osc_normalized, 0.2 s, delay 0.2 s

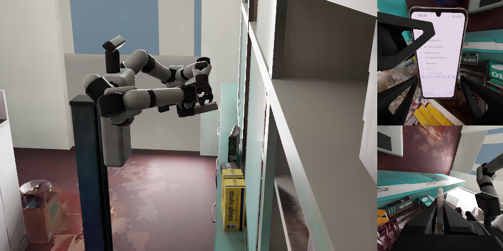R 291 -54 1193, -11 77 -63, -20 60 77, 11. L 373 -34 1213, 12 -59 -80, 16 80 -57, 88. Camera 456 -1762 1758, -8 94 -34, 100 9 0

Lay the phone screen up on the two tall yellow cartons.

[0.001, -0.026, -0.001, 0.011, -0.009, -0.024, 1.00, -0.023, 0.098, 0.102, 0.000, 0.000, 0.000, -1.00]
